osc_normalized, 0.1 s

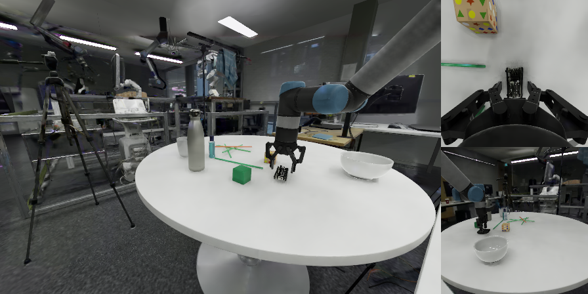R 515 64 41, 0 0 -100, -87 -49 0, 62. Camera 175 566 270, 81 -52 -26, -54 -84 1

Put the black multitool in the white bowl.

[0.000, 0.000, -0.007, 0.000, 0.000, 0.000, -0.46]
